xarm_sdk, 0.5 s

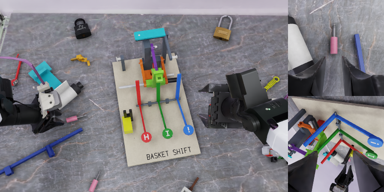R 317 -152 152, 48 18 -86, -88 5 -48, 60. L 312 274 52, 29 -73 -62, -93 -36 -2, 27. Camera 5 6 868, 42 1 -91, 0 -100 -1
right.set_servo_cartesian([317.1, -152.3, 151.5, -150.7, 10.4, -87.2])
right.set_gripper_position(580)
left.set_servo_cartesian([312.2, 274.4, 51.8, -177.7, -51.8, -70.9])
left.set_gripper_position(256)

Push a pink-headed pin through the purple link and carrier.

right.set_servo_cartesian([317.2, -152.2, 151.5, -150.8, 10.3, -87.2])
right.set_gripper_position(575)
left.set_servo_cartesian([318.0, 262.6, 34.4, -179.3, -51.5, -69.2])
left.set_gripper_position(258)
